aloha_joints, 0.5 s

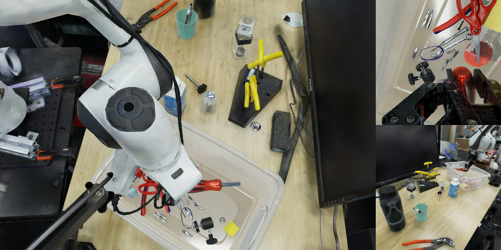R joints -7 18 -20 -130 22 157 -36, 513 -278 127, 17 -7 -98, 19 98 -3, 32. Camera 517 -466 815, 3 45 -89, 100 -6 0
[-0.120, 0.310, -0.356, -2.264, 0.381, 2.733, -0.633, 0.36]

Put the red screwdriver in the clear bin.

[-0.245, 0.611, -0.229, -2.033, 0.492, 2.781, -0.738, 0.01]
